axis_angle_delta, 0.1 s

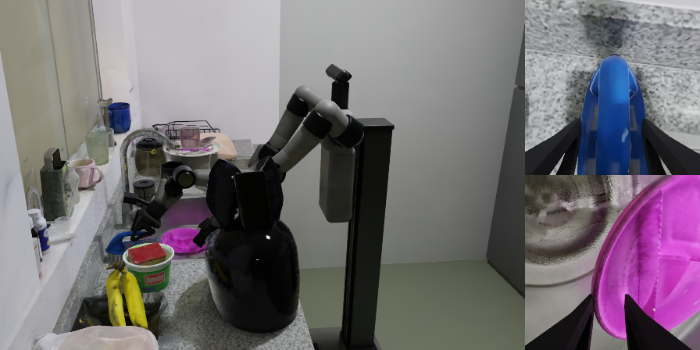R 522 -53 -124, 38 -33 -86, 74 -46 50, 25. L 738 245 79, 68 9 -73, 14 -99 1, 50. Base. Camera 481 1761 821, -9 -93 -34, -99 10 0

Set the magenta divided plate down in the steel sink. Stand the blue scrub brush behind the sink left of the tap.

right position: -0.1 0.0 0.0; rotation: 0.32 0.95 -0.03 0.1; gripper: 2.6
left position: 0.0 0.0 0.0; rotation: 0.61 -0.80 0.01 0.1; gripper: 5.0
base: 0.0 0.0 0.0
